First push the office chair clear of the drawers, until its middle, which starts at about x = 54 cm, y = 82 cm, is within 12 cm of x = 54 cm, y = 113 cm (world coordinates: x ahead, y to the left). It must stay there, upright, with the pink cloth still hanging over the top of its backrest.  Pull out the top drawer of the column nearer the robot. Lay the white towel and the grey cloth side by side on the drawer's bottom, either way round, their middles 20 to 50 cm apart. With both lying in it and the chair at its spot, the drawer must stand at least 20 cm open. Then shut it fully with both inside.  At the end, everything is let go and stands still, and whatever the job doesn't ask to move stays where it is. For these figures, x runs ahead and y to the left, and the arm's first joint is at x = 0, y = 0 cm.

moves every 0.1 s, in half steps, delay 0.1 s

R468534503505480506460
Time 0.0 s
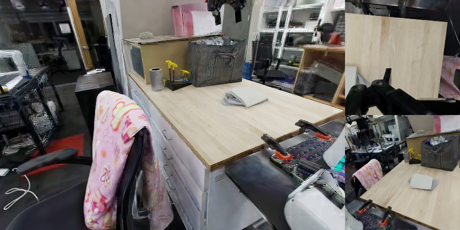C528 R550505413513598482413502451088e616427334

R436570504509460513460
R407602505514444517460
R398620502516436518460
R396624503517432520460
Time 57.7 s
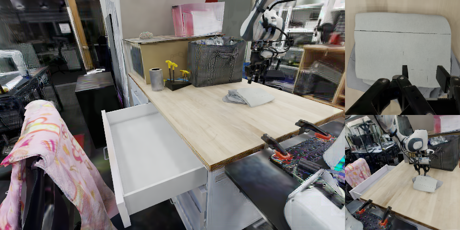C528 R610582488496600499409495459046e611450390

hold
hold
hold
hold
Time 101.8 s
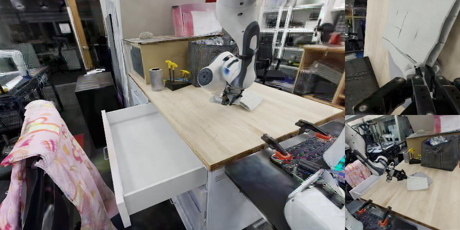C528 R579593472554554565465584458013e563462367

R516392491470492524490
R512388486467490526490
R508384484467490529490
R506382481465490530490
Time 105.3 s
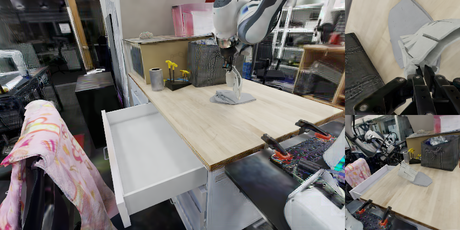C528 R567554467526580553461559430011e602432356

R360470460509466491490
R354484465509466491490
R351494471510464490490
R349500478511464492490
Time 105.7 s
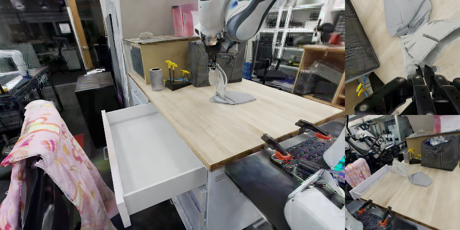C528 R545550459516579559472561426011e601432353

R345504483513464491490
R339508485513464493490
R335508486513464493490
R333508487513462493490
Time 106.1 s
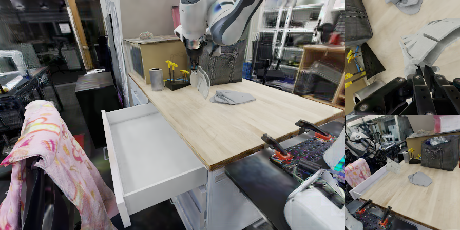C528 R522550454507577564485564425011e592435352

R332508485513462493490
R332508485513462493490
R329508485514464495490e423550516
R329508485514464495490e422554519
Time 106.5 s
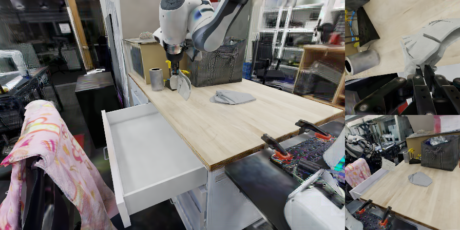C528 R497551449496574567499567426011e581440353

R327512486514462495490
R330514489514462495490
R338538494512462496490
R343562495513460498490
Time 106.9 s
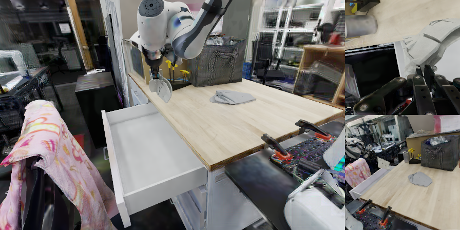C528 R473552443484572568512570429011e571447354

R372598503513470498490
R398624509512478496490
R428642513512486499490
R445648513511490502490
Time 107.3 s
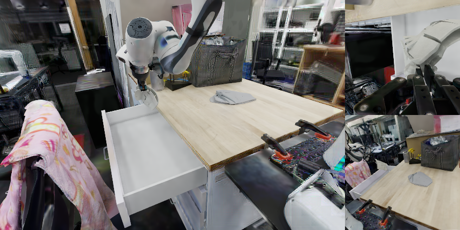C528 R457565441476570567522572434011e560459356

R456648514510492503490
R463646517511494505490
R464642516512492503490
R463642514512492503490
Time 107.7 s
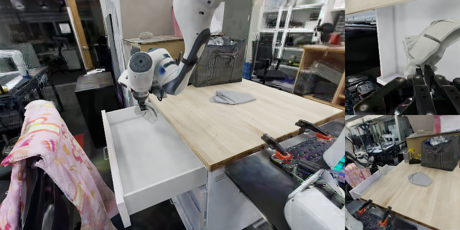C528 R453588442475569568524572435011e551474359

R464638508512492503490
R464636504511492505490
R467622499511492505490
R469612495511492505490
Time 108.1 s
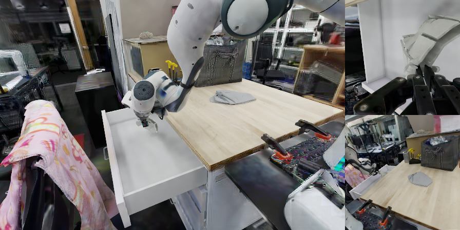C528 R452609442474568569524573437011e545491359

R472602488511492505490
R471596484511494505490
R469586478511494505490
R470578475512494503490
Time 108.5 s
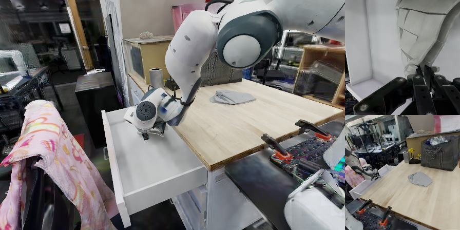C528 R450625439473567569524574437011e543505359

R467568472512496503490
R466562470512496503490
R463558465511498505490
R462558464511500505490
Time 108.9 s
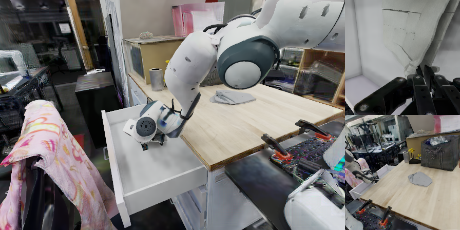C528 R448636434471566570525575439011e543516358

R463558462510500503490
R465560461510500503490
R473544473508498501490
R481526487507498500490
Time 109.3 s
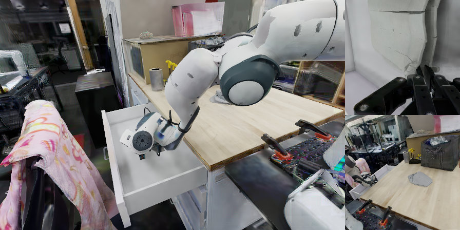C528 R444644428470564571523577441011e544525356

R487516492
R494516495
R499516496
R500516497
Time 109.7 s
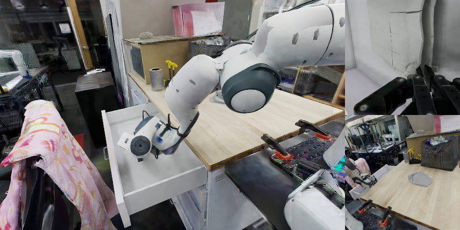C528 R441645427470562572523578442011e545529356

R502514496
R502512496
R505512496
R505512496
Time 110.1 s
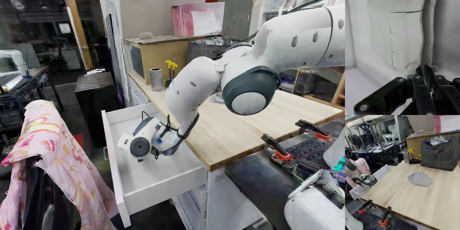C528 R441645427469561573523579443011e545531356

R505512496
R505512496
R504506495499500498540
R505500494499500498540
R506494491499500498540
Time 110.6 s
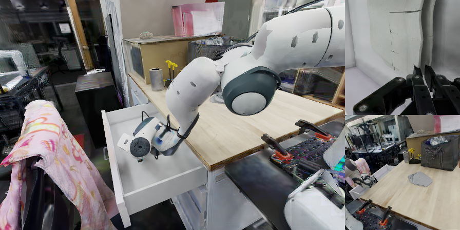C528 R441645427469562573523579443018e545531356

R504484492500500500540
R515464477499500498539
R528452460499500498529
R541420458493502497520
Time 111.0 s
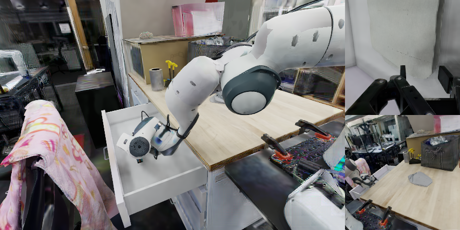C528 R440644426469562572523579443056e544529355

R550388464489506495510
R562354483484508494500
R571334496478512494500
R593318509471514491500
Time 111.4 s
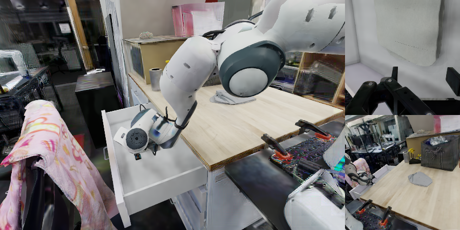C528 R441633422470564570522576439072e542514352

R608312513465516489500
R621312514459516488500
R627312512456514487500
R641326514453514487500e625286570
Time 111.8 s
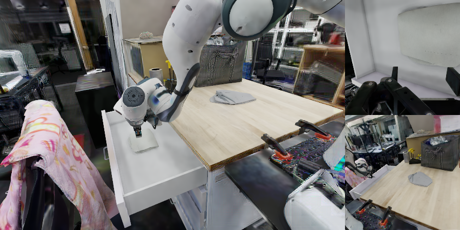C528 R448608430477574563518567428071e546488358

R650338517452514488500
R671370529456512487500
R686394539463510487500
R697436548469508488500
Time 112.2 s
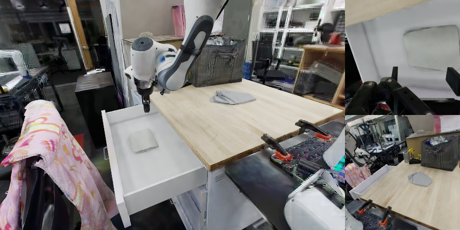C528 R464585440483586547513549414072e562466370

R700466548472508488500
R699490551473508490500
R693500553474506491500
R686502556477506492500
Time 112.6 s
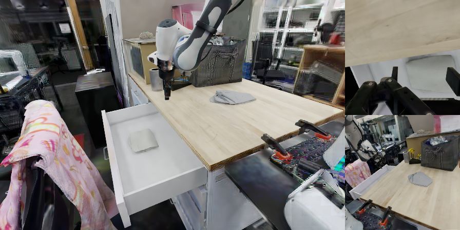C528 R490580455489593535509536407072e577456378

R680502558478506494500
R675500559478506494500
R674498557478506494500
R671498557477506492500
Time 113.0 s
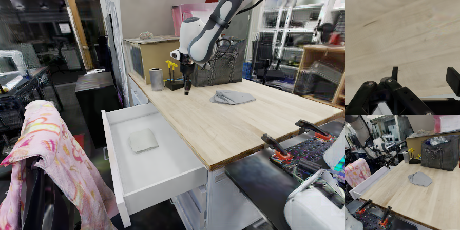C528 R515582470492596526506526404071e589454386

R668498559475508493500
R663498562475508493500
R656500570475508493500
R651504576476506495500
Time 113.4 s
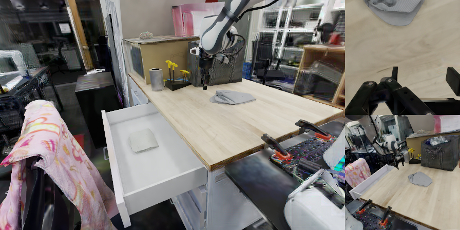C528 R542582482495599515501515401072e601454392

R647512581476506495500
R644516584476506495500
R642518588475508496500
R593514561480504497500
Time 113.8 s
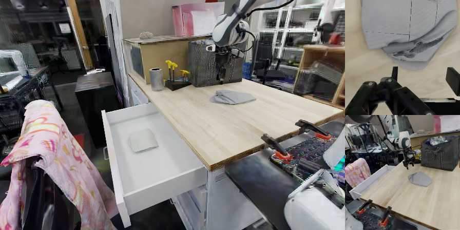C528 R566582496498600504497504400072e610459398

R546512536489502498500
R507508510493500497500
R485504493
R485498486496498495500
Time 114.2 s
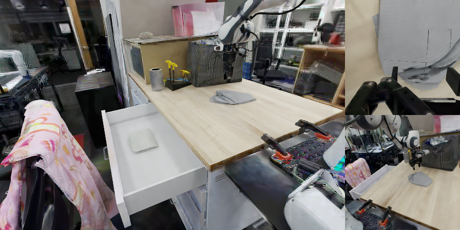C528 R577584503497600499495499400071e614465403

R492496486
R499496488
R506498491
R511498495
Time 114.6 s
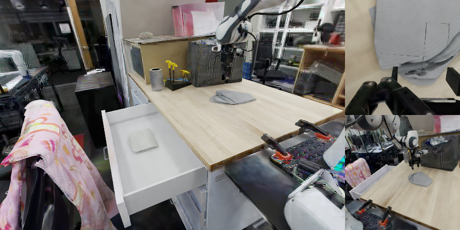C528 R574584502498600498497498400071e612465403

R513498498
R509496499
R505496496
R502496496
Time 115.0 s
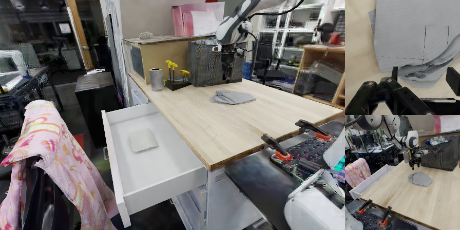C528 R575584502499600498496498400071e612465403

R502496496
R502498496
R504500495
R504502495
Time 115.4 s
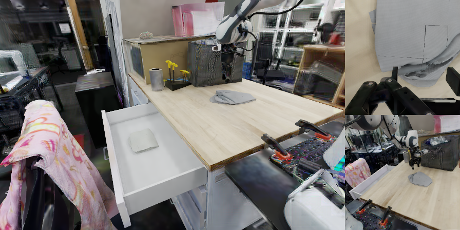C528 R575583502499600498496498400071e612465403

R504502495
R502502496
hold
hold
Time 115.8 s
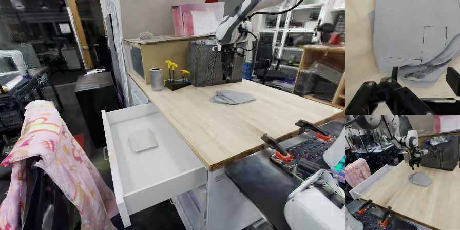C528 R575584502500600498496498400071e612465403

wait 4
R513522508498502501500
R528542512498504501500
R538560515497506502500
R540576518497506502500
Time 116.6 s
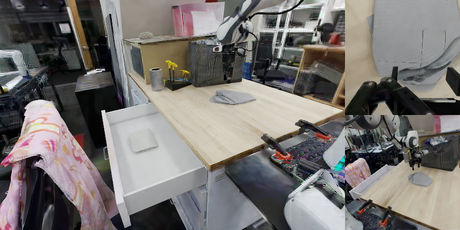C528 R578585501501600497495497400071e612465403

R526580519
R510578517
R497556520
R491536521
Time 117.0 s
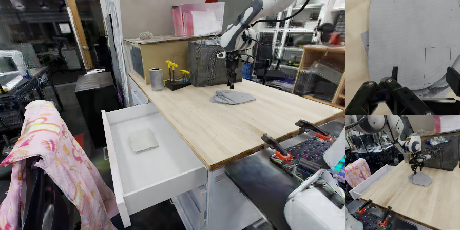C528 R583595501501600495492495400071e614469405

R492518523
R493510525
R492508523
R492510523
